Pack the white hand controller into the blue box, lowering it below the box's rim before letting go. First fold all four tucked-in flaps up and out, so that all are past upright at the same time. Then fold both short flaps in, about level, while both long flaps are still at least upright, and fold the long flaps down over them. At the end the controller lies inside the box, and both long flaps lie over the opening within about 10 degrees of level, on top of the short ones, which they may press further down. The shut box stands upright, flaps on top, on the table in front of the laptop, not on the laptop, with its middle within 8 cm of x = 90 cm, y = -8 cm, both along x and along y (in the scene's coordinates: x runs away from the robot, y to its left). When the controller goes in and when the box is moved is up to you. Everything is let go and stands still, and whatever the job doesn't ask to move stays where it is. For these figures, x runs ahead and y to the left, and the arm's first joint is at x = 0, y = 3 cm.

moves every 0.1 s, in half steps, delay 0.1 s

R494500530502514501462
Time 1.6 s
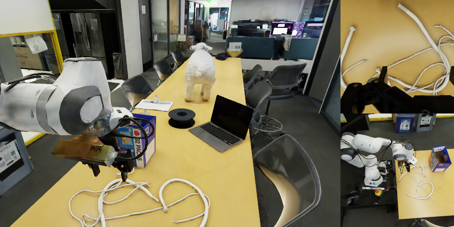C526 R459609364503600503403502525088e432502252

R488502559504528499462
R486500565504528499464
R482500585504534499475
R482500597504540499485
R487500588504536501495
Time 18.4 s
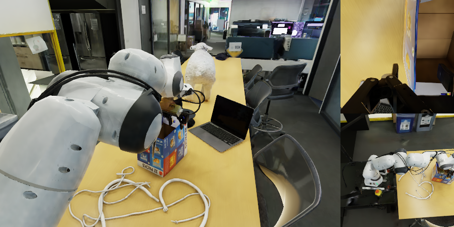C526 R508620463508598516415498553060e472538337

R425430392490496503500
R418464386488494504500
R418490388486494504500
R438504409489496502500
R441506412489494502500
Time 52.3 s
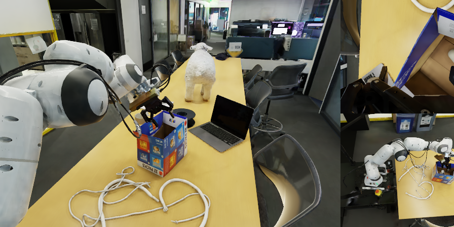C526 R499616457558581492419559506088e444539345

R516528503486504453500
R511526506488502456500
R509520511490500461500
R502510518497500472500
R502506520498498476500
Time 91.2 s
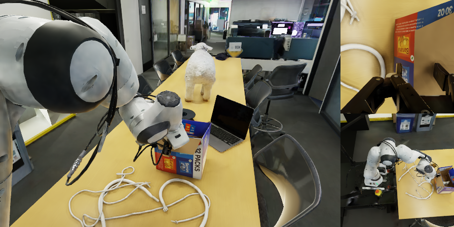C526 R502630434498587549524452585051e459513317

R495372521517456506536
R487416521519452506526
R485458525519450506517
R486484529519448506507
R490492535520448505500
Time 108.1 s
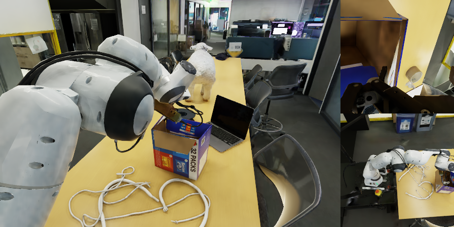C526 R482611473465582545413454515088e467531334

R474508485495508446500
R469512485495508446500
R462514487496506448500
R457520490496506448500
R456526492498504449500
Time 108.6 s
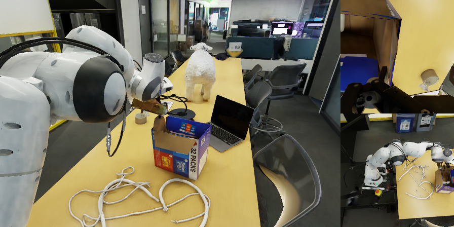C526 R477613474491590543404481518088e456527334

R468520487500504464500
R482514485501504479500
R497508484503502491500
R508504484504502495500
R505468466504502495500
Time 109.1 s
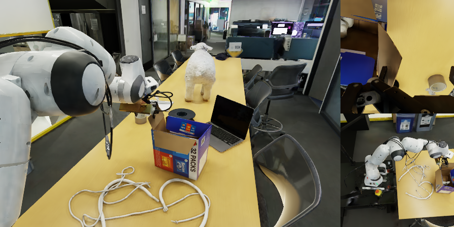C526 R472616475507591542402498520088e447525335

R494432449
R517416443496506488500
R541414440490512480500
R565436444484518473500
R577460454481520470500
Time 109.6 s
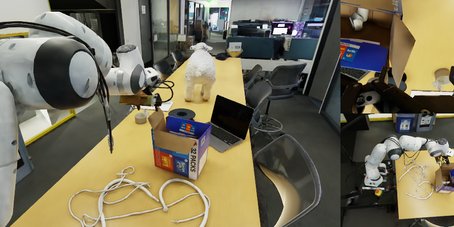C526 R479601470517590540403507524088e447521330

R570480467482518473500
R575486479482518473500
R579484485481520470500
R576486494482518471500
R580496495483516469500
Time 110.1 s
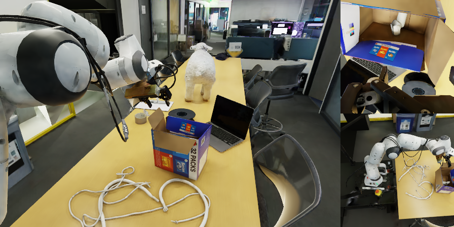C526 R494595463536589528409526533088e445520329

R584508495483514469500
R583516492483512469500
R586528489481510470500
R585534485481508470500
R586540483481506470500
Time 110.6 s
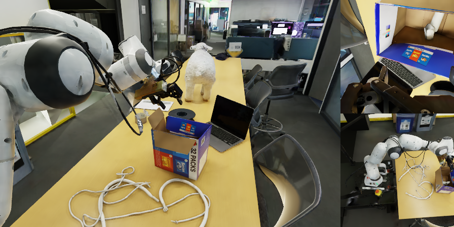C526 R510596459552584516418545535088e445524334

R565534488485504476500
R563538488485504476500
R566540486483504475500
R573546483482504473500
R557540488486504480500
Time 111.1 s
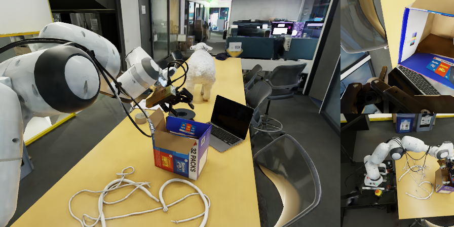C526 R522601456563577508425558532088e446528337

R554552491486502480500
R555560493486500480500
R559568493486500480500
R549562498489500484500
R544560502491498484500
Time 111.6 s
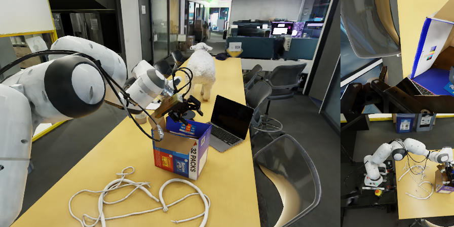C526 R533609451571571500432568527088e447533341

R538554506492498487500
R535550508494496487500
R532546511495496490500
R530542510496496492500
R525536513498496493500
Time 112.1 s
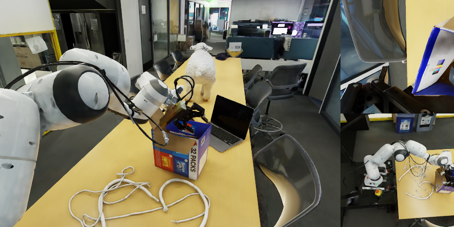C526 R538616449575566496437574523088e447539345

R525534513498496493500
R523532512498496493500
R521534511499496496500
R521534511499496496500
R517530512
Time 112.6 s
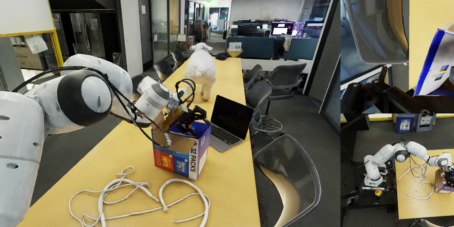C526 R542619449577563494439576521088e448542346

R514526513
R511522512
R510520514
R509520511
R509520511
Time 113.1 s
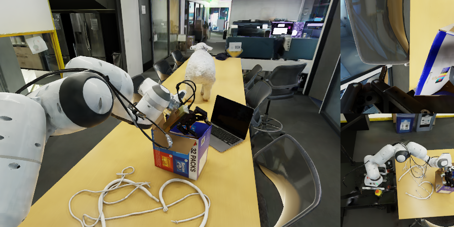C526 R542620449578563494440577521088e448543347

R507520511
R504516508
R500510506
R497502503
R495498503
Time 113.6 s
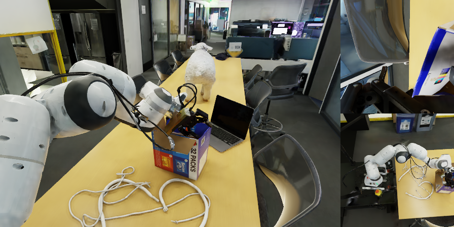C526 R544623450579562496440577520088e449545348

R496496501
R497498497
R497498495
R500500494
R500500494
R500500494
R497500495
R497500495
R497500495
R497498495
R497498495
R497498495
R497498495
R497498495
R497498495
R489500496498506499500
R477500499498512499500
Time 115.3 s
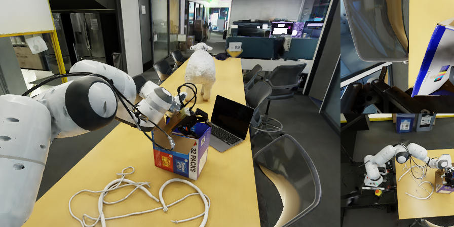C526 R544623451578562496440577521088e449545348

R467500504500518500500
R462500512500520500500
R471500518502516501500
R483506520503510499500
R498528518504506499500
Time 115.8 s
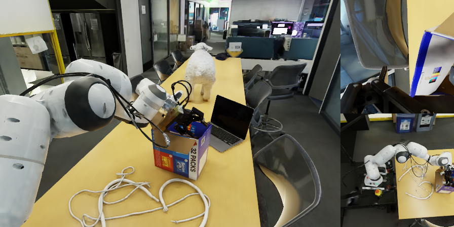C526 R538621449578562489442577524088e448545348

R507548517
R511560516
R515566518
R516568520
R517568525
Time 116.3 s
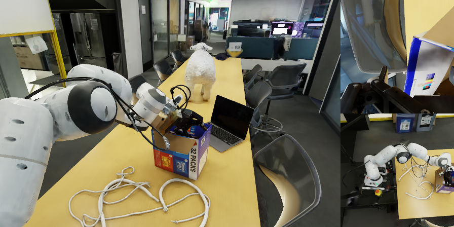C526 R539627448578561486443578525088e448548350

R517554525506500500500
R518540521506500502500
R519528519508498503500
R518522517508498503500
R515518518508498503500
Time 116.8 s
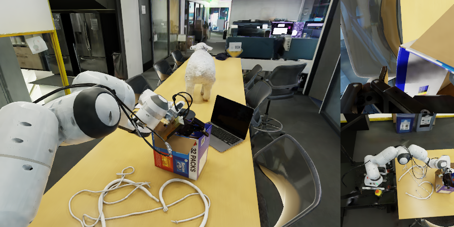C526 R541633447578561485443578525088e449552351

R509518516506498502500
R505518516506498502500
R502518518506498502500
R502518518506498502500
R502518518506498502500
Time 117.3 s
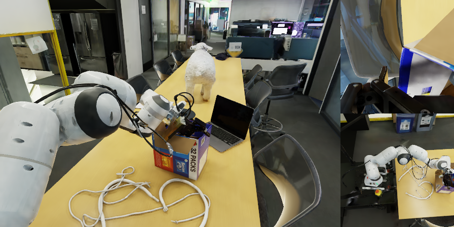C526 R542633447578561486443578525088e450552351

R506516515504498499464
R507510511503500499464
R508502509503500499467
R504498508501500498477
R499498508501500498482
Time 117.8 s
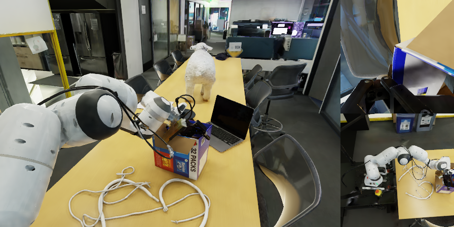C526 R543636448577562487442577527070e450553351

R498498506501500498482
R497498503500500500482
hold
hold
hold
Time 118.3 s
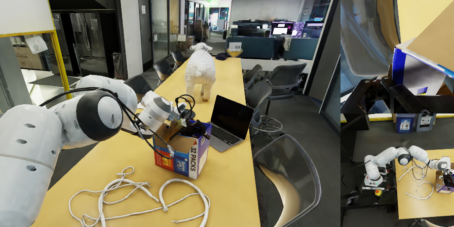C526 R543636449577562488442577527070e450554352

hold
R496500499503500505490
R494500500503500510490
R491502501509500518490
R489504502514500526490
R486504504518498534490
R482504502520498541490
R479504499519496542490
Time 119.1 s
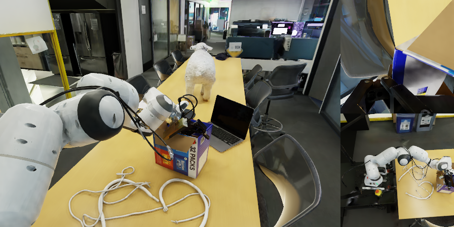C526 R542636451570571492435568534070e453552350

R476504496519494544490
R472504495519494544490
R468504494519494544490
R464502494519494542490
R462502494519494542490
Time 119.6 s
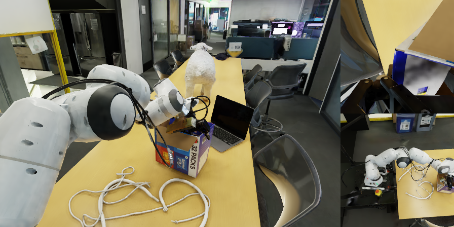C526 R541635453552585502422547542071e460547346

R460502493519492542490
R461502491518492542490
R461500491518492540490
R461500491518492540490
R464502488513492530490
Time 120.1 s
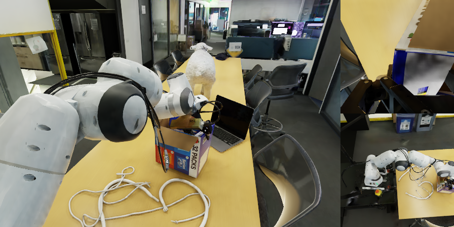C526 R539634455534593513415525546072e466543343

R468504487508492520490
R471506486503494510490
R470506488500494506490
R470506488501494504490
R473506487501494504490
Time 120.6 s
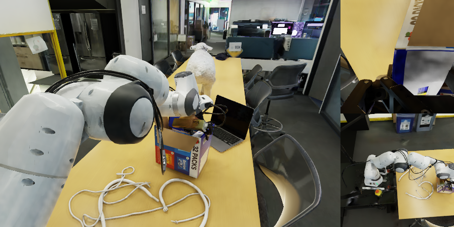C526 R538634455526595518413515547072e469541340

R480506485499494504517
R487506481497496503517
R495506484497498503517
R496504486497498501511
R499500491
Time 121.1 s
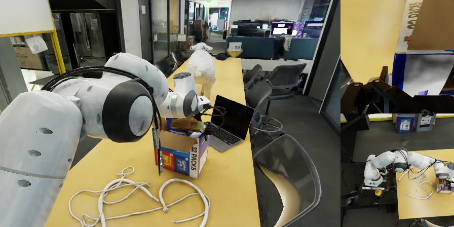C526 R535635454524595518412513545088e469539339

R501496496
R502496501
R502496501
hold
hold
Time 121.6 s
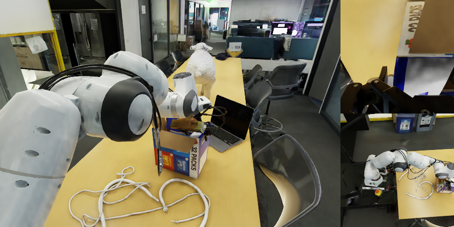C526 R534635453523596518411513544088e468538339

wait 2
R509504499494506487500
R514506496489512477500
R516504495482512465500
R514502496477512456500
R511498499476508454500
R514494503474508451500
